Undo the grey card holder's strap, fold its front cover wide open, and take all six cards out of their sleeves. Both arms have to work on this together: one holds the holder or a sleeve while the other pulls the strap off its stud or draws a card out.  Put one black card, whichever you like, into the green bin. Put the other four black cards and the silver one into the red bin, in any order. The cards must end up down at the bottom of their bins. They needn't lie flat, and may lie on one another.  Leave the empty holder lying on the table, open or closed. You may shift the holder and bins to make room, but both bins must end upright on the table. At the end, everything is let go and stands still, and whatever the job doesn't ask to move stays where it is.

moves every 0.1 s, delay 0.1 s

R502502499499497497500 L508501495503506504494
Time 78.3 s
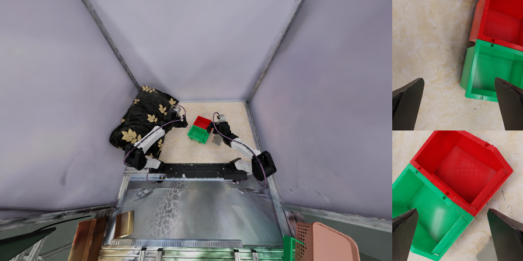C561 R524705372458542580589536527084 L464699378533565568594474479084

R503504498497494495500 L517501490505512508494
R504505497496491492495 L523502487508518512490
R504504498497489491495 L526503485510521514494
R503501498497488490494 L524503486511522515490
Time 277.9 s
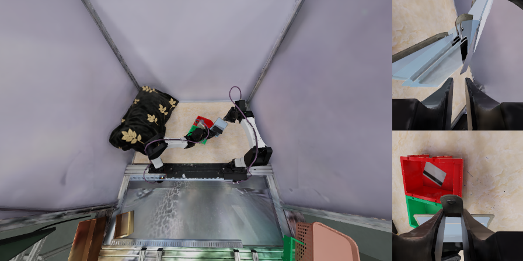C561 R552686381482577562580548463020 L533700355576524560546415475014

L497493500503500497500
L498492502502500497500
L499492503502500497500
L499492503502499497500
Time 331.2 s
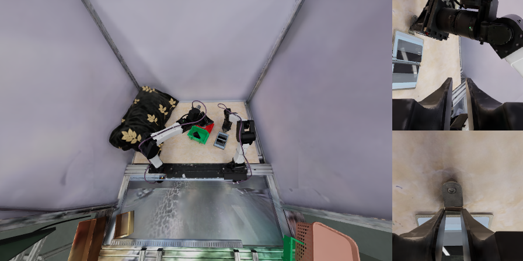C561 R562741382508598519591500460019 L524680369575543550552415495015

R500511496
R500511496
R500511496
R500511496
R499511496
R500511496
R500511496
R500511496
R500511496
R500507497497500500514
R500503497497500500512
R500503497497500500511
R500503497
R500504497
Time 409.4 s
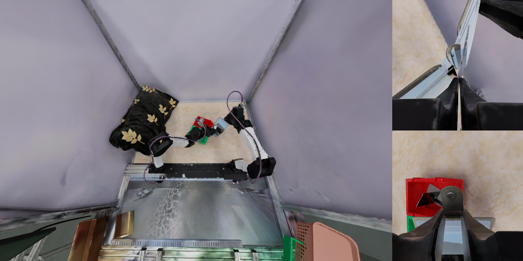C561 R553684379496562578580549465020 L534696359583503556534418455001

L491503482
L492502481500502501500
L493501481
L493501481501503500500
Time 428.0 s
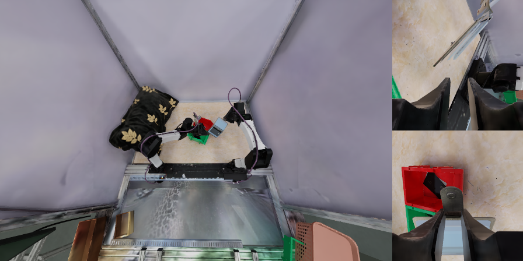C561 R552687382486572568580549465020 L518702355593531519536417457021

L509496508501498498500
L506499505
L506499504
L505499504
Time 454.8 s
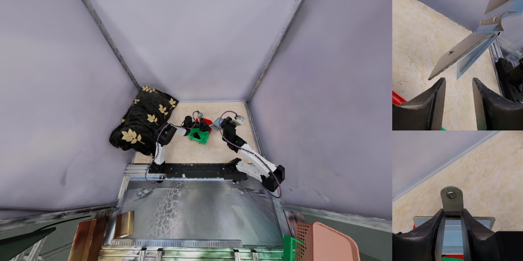C561 R551672370526514596584546471020 L523706370600498500499447415031

R501503500
R500502500
hold
hold
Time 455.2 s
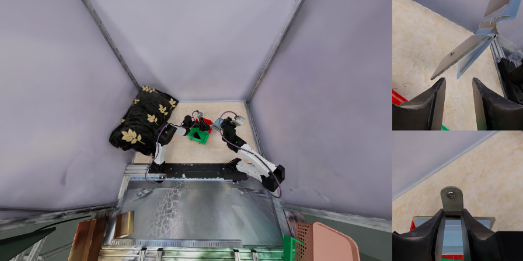C561 R551673369527514595584545470020 L523706370600498500499448414031

hold
L502497498
L503494497
L505490495
L506487494
R502503500496499503490 L505483486495499503500
R505506500492499506490 L505479478491498506500
R507509501488498508490 L504474468487496509500
R507509501487497510490 L501473462484495510500
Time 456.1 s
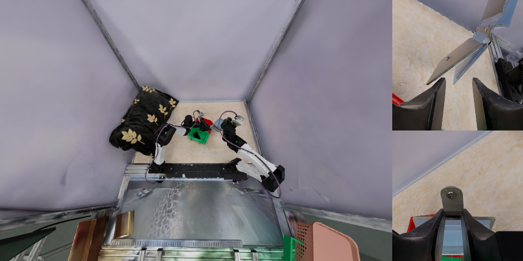C561 R553674370527518595583546468020 L525703367600501500501445417031

R502512505485493510490 L500476464480492511500
R498514508483490510490 L501483469477489512500
R495513511483488510490 L504487476474486513500
R492511512483487510490 L506487480473485514500
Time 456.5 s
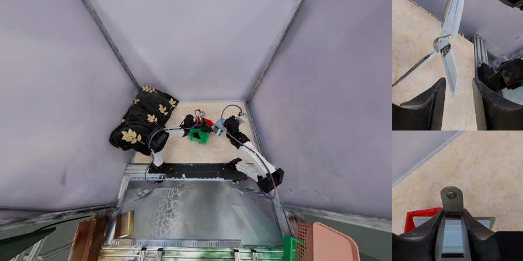C561 R556677372522533592580547463020 L527692358600507506509435424031

R489511511484486510490 L509485487472485514500
R488510511484486510490 L511479494473484513500
R488509511484487511490 L514475502475484511500
R488509510485487510490 L514475505475484511500
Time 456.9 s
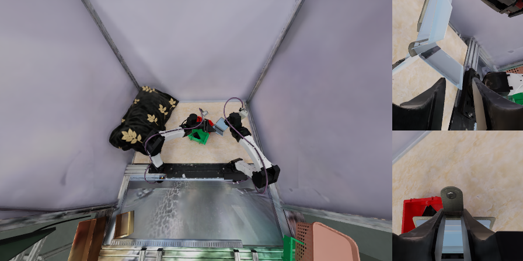C561 R556681377512549586580547463020 L532687356597520515525422442031

R488509509485487510490 L513479509475484511500
R489510507485486510490 L514486513474484512500
R489509507485486509490 L513501519473485513500
R489508507485486509490 L513515522471485515500
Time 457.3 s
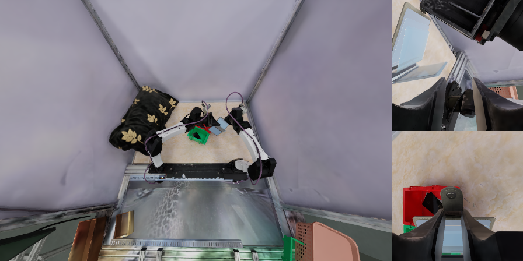C561 R555685381500562578579548462020 L537674362594526523534415459031

R488509506485487509490 L506522522471486516500
R488509505485487509490 L500520522472486515500
R491506501489490507490 L486510516479488511500
R492501497493492505490 L475503512486490508500
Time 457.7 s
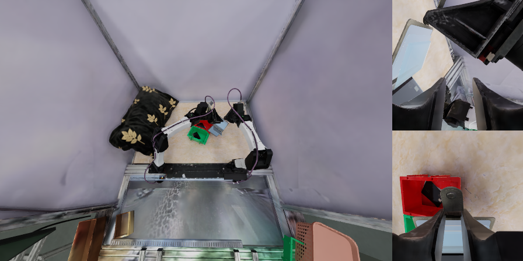C561 R553689385489572568580548462020 L542676369588541525546413481031

R494497494497495504490 L474502506491492506500
R495493495499496503490 L474499500496490504490
R497492498500498503490 L475495493500488502490
R497492498 L474493490502487500493
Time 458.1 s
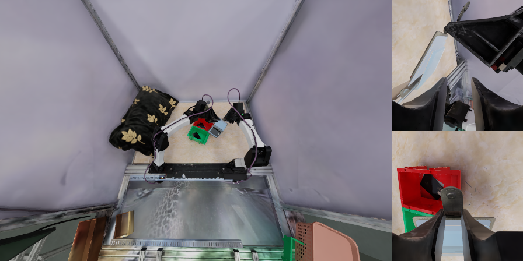C561 R552690383486574566580548464020 L535681372583549529553415491022

R498493499 L478487492505487498493
R499496499 L484484497506488496493
R499498499 L488486497506488496495
L491490496505489497500
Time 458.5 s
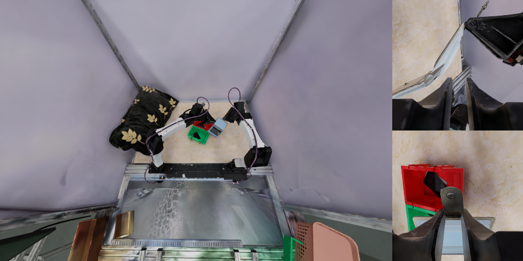C561 R552689383484574566579549464020 L529681371579548539554416494016

L491491494505490497500
L490490494505490497500
L491489495505491496500
L494487496504493496500
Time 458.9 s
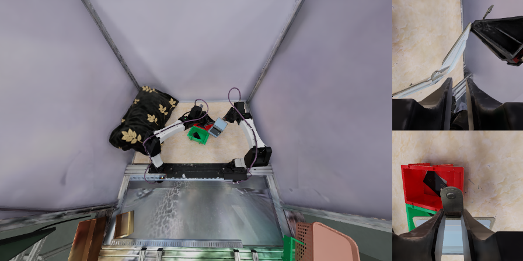C561 R552689383484574566579549464020 L526682370576547546555417495016

L497486497503495496500
L498488497502497497500
L497489495501498497500
L498490494501498497500
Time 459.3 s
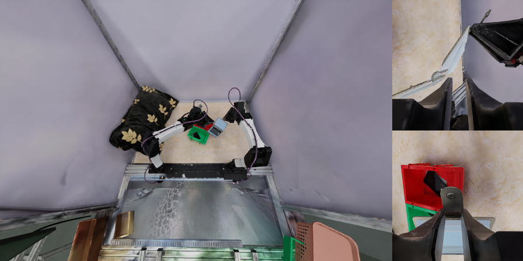C561 R552689383484574566579549464020 L526681370575545548554416495016

L498490495501498498500
L499492496
L499497499
hold
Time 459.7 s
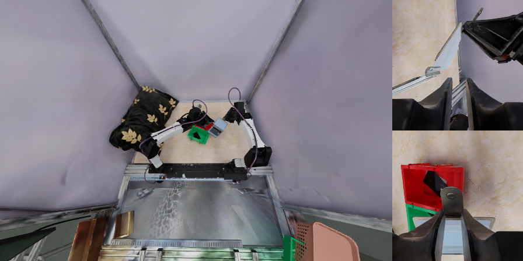C561 R552689383484574566579549464020 L526678369575543550552415495016

L500504501
L500503500
L500503500
L500503500
L500503500
L500503500
L500503500
L500503500
R501497499502501499490 L498505497502504499500
R502496497504502498490 L496507495505508498500
R502494496506504497490 L494507492509511497505
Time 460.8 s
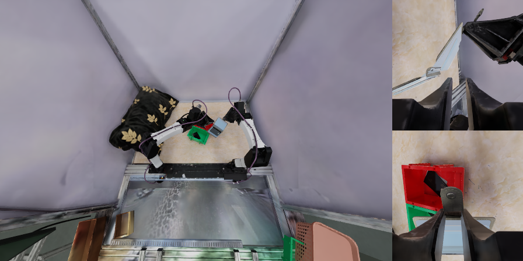C561 R552687383484573567579550465020 L525681368575544549553415495016

R503496495507505496490 L495498490512514495505
R502502494505505496490 L494488492515515492507
R502507494504505496490 L494484494516516491500
R503508495504505496490 L494487493516516492506
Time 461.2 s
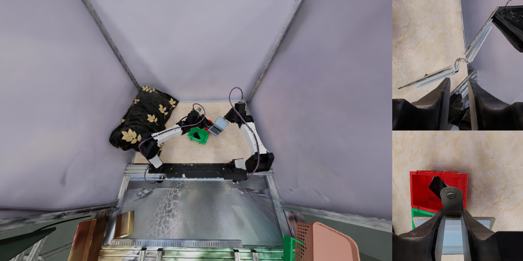C561 R553682381489566574579551467020 L523685365581539543550415483023

R503507495504506496490 L495490492516516492500
R502505495505506496490 L495492491516516493505
R502505496505506495490 L494492492516517493500
R503506496505506495490 L494491493517517493505
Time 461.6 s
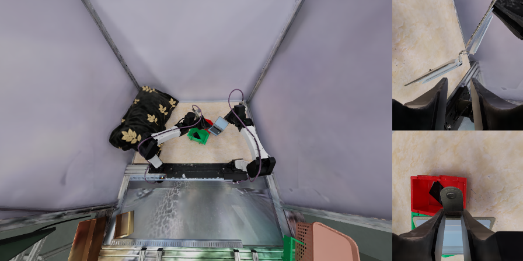C561 R553681379493561579579551467020 L521688363588532536544415469028

R504506496505506495490 L493492493517517493500
R504506496505507495490 L494495493517516493505
R504506496506507495490 L495498493516516494500
R503506496506507495490 L495500494515515494505
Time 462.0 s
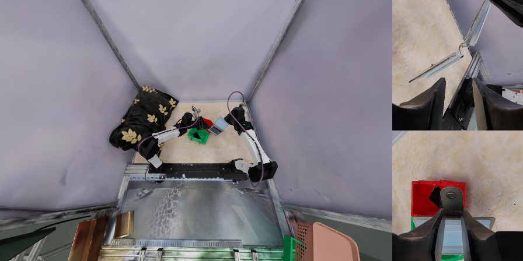C561 R553679377499556583580551467020 L519688361593524528535418455033

R504507496506507495490 L495503495515515495500
R504504495508509495490 L494513497517517495506
R504503493510510494490 L494521499519519495500
R504501491512512493490 L496528502520519495500
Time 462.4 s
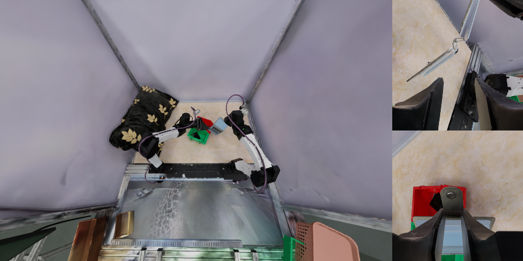C561 R552678374504548587580551468020 L517690361597516518524424440040

R506500490513513492490 L497529503520518494500
R507499491513514492490 L500525504521517493500
R508500491513515492490 L502521506521516492500
R507499495513514491490 L504519510520513491500
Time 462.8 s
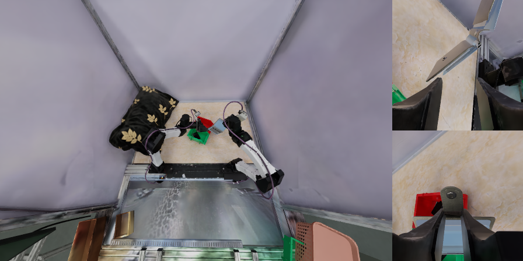C561 R551675370512535593581551470020 L517699363599510507512433427040

R505499499513513490490 L505516514519510490500
R506501502509511491490 L504506513516507491500
R505501503509509490490 L506498515517505490500
R504501503508508490490 L508493515517505490500
